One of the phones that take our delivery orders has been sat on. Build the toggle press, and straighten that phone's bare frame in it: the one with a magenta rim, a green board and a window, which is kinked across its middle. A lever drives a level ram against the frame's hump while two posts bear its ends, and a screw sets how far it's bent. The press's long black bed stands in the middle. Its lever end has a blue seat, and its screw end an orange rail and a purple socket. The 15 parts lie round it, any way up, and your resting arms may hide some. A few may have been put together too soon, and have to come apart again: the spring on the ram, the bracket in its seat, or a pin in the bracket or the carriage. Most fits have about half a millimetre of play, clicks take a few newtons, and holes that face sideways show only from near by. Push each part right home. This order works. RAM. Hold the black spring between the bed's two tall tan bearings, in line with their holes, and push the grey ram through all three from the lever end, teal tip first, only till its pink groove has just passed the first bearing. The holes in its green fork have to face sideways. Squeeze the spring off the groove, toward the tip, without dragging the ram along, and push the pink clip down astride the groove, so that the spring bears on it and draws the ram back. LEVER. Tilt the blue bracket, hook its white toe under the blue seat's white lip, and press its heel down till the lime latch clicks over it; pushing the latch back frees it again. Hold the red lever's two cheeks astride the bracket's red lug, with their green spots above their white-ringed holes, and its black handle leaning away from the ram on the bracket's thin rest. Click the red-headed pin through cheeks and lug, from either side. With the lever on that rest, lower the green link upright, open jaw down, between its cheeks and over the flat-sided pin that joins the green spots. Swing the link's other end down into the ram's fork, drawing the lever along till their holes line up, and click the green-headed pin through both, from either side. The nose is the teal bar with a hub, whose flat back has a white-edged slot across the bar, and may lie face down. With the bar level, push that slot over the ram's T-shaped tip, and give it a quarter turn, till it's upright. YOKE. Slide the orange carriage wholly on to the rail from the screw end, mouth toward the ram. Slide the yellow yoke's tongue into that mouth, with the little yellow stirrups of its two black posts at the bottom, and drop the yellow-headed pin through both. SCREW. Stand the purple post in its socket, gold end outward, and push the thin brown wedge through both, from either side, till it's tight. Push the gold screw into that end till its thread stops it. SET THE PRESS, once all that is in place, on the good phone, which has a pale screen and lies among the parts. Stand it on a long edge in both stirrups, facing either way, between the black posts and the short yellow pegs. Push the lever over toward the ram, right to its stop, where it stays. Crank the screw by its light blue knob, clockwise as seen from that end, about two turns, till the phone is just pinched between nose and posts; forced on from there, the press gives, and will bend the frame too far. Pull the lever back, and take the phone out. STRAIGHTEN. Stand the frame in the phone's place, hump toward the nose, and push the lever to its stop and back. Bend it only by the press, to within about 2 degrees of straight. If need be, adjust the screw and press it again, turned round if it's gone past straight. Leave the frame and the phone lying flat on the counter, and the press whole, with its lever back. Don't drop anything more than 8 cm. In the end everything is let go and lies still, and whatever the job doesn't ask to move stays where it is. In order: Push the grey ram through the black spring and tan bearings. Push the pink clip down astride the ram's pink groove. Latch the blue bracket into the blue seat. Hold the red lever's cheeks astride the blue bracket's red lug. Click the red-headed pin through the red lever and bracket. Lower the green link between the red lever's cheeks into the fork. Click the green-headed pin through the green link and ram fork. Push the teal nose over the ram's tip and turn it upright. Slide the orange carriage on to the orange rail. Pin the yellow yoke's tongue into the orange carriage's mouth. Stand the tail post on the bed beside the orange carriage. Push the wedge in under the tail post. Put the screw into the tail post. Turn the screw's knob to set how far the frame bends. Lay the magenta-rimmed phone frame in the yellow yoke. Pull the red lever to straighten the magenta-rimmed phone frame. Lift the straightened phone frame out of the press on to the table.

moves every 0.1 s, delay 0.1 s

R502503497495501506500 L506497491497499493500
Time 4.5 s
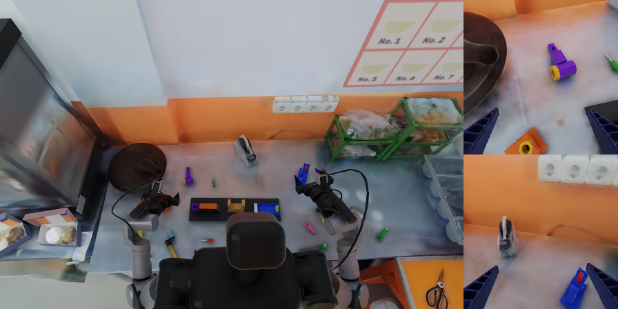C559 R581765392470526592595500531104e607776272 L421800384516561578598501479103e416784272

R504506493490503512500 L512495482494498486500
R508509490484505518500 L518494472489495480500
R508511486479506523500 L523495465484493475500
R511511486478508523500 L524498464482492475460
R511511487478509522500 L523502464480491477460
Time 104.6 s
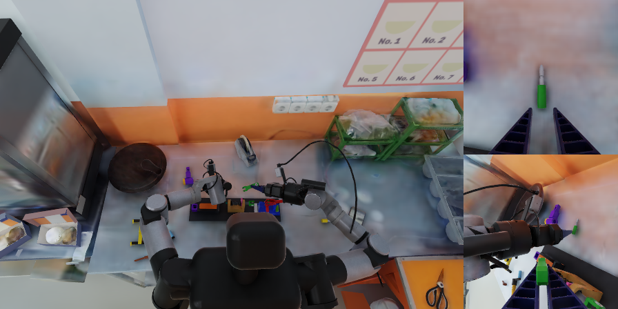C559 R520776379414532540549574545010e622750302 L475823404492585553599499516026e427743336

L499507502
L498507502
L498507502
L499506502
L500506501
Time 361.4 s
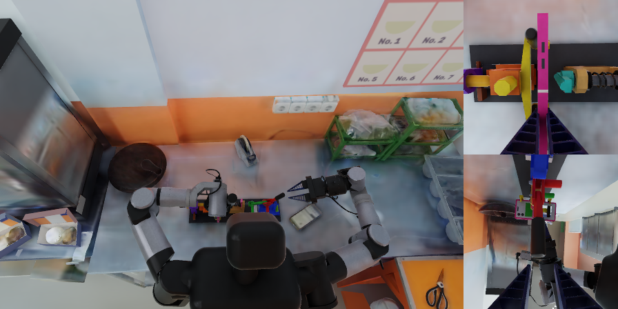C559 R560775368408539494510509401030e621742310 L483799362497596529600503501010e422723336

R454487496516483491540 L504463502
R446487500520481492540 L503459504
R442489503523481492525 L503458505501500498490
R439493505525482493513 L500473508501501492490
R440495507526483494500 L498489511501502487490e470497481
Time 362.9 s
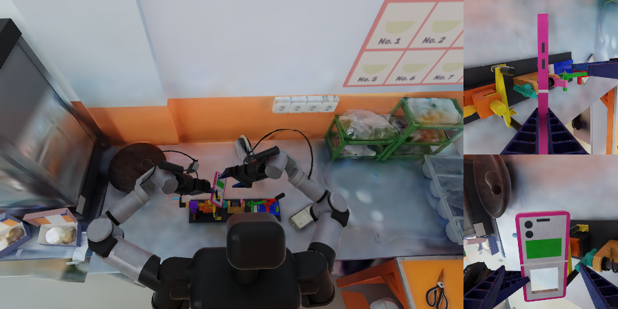C559 R490775383429570512569572490088e590741340 L478778373565573520576436491010e393724310

L499497506500500494490
L499499503
L501497502
L501497502
L501497502
L501497501
L501498501
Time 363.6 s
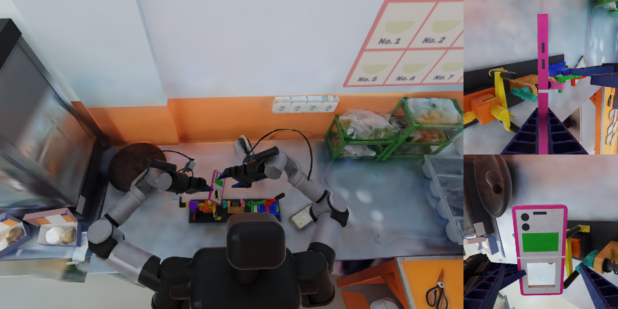C559 R490775383429570512569572490088e590742340 L477778375570569520571430491010e393726309

L501499501
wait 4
R493506500
R485513499
R485516498
R488514499
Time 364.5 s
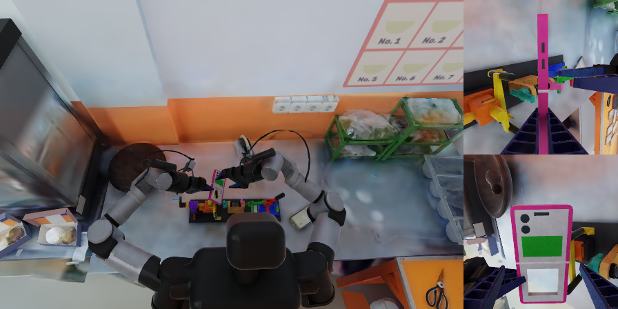C559 R486778383429569513569572491088e587743340 L477777375570568520571430491010e393726309

R490511500
R492510500
R495507501
R496505500
R498503500500501500460
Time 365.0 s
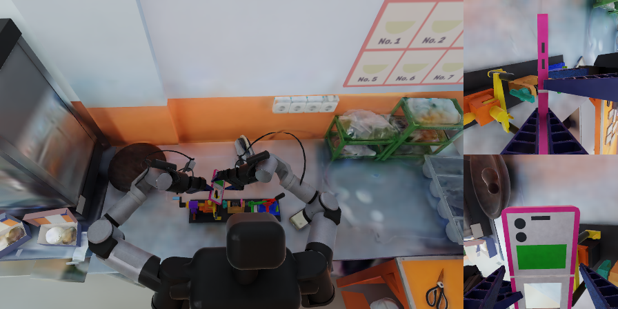C559 R481783383429569512569572490088e584746341 L477777375570568520571430491010e393726309

R500501500500501500460
R500501499500500500460
R500500499500500500460
R500500500500500500460
hold
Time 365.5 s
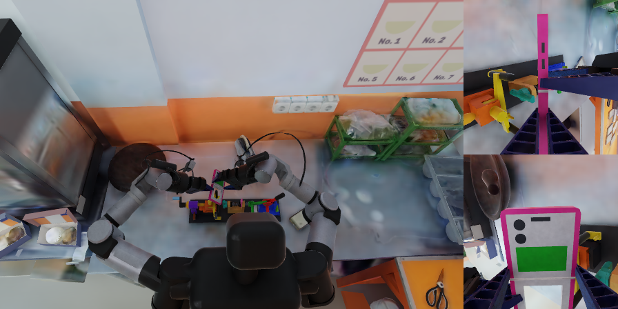C559 R481783383429569513569572490074e584746341 L477777375570568520571430491010e393726309

hold
hold
hold
L500500500500500500514
L500500500500500500512
L500500500500500500509
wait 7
L495494498
L490489497
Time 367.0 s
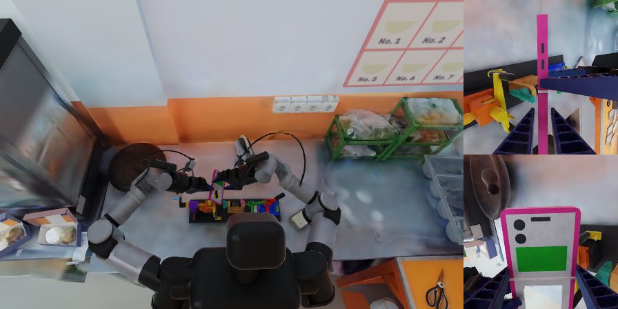C559 R481783383429569513569572490074e584746341 L477777375570568520571430491021e392726308

L486487496
L485488496
R502500489499500498490 L487491497
R504500478497500495490 L491493498
R506502460495500491490 L495497498
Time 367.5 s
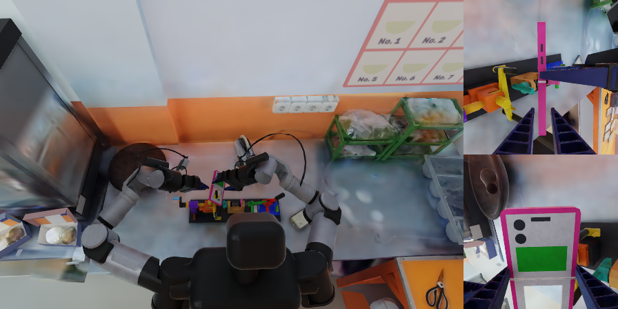C559 R482783380431571512570571488074e585745341 L471771374570568520571430491021e391723305

R509502450494500489490 L498500500
R513505442493500487490
R517509441493502484490
R522517444494502481490
R527522448494503480490e488500504
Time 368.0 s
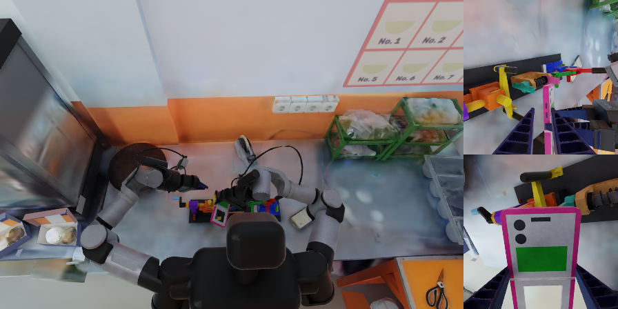C559 R488786354450586504583550476074e585740342 L471770374570568520571430491021e390722305

R531531456495505480490e488507502
R533538463496506480490
R536545472498506481490
R535547479500506483490
R535550483500506485490
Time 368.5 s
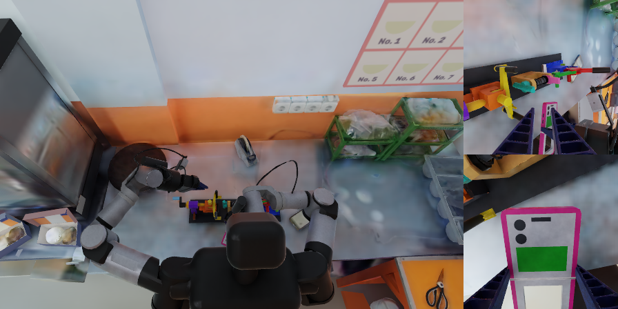C559 R504804336483598501591517462074e581743343 L470770374570568520571430491021e390722305

R534550486501506487490
R526539489501504491490
R518527491500502494490
R511517495500502496490e500499500
R508513495500501497490e499496502
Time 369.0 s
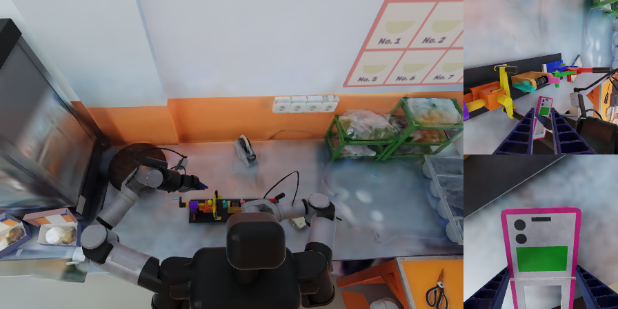C559 R517824330500600504589502455074e582750340 L470770374570568520571430491021e390722305

R504506499
R502503499
hold
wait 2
R500503499
R500506500
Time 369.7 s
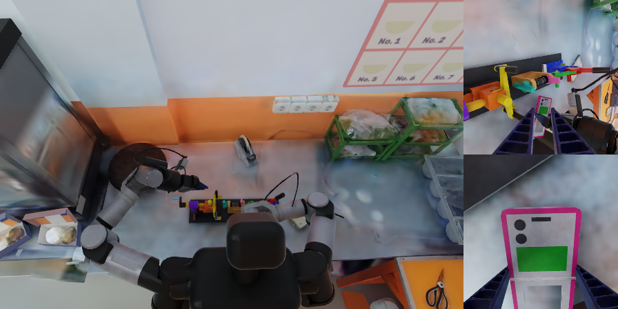C559 R518826330502600504589500455074e582749341 L470770374570568520571430491021e390722305

R500507499
R500507499
R499507499
R500506499
R500505499
